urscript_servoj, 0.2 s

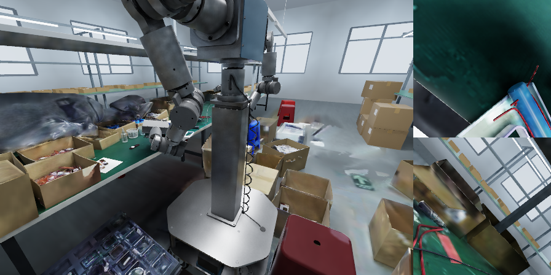R joints 86 -87 27 44 -92 -143 -1, 254 -446 288, 94 0 -33, 0 100 0, 162, tips -100 4 163, -213 -171 119, -192 -197 120, -52 -80 41, -35 -101 42. L joints -78 -109 -106 48 -104 -66 -15, 351 97 20, 9 -3 -100, 99 -12 9, 78, tips -108 42 150, -141 124 148, -117 144 150, -47 84 39, -29 104 39. Camera -275 735 401, 45 -81 -37, -88 -48 0
servoj([1.5009, -1.5242, 0.4751, 0.7601, -1.6041, -2.4969, -0.0165]) # right
rq_move(0) # right
set_thumb([-0.100, 0.004, 0.163]) # right
set_index([-0.213, -0.171, 0.119]) # right
set_middle([-0.192, -0.197, 0.120]) # right
set_ring([-0.052, -0.080, 0.041]) # right
set_little([-0.035, -0.101, 0.042]) # right
servoj([-1.3570, -1.8965, -1.8555, 0.8311, -1.8237, -1.1583, -0.2641]) # left
rq_move(136) # left
set_thumb([-0.108, 0.042, 0.150]) # left
set_index([-0.141, 0.124, 0.148]) # left
set_middle([-0.117, 0.144, 0.150]) # left
set_ring([-0.047, 0.084, 0.039]) # left
set_little([-0.029, 0.104, 0.039]) # left

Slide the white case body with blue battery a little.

set_index([-0.213, -0.171, 0.120]) # right
servoj([-1.3857, -1.8723, -1.8072, 0.7946, -1.8830, -1.1290, -0.2508]) # left
rq_move(155) # left
set_thumb([-0.107, 0.043, 0.150]) # left
set_index([-0.139, 0.122, 0.146]) # left
set_middle([-0.110, 0.135, 0.150]) # left
set_ring([-0.047, 0.084, 0.038]) # left
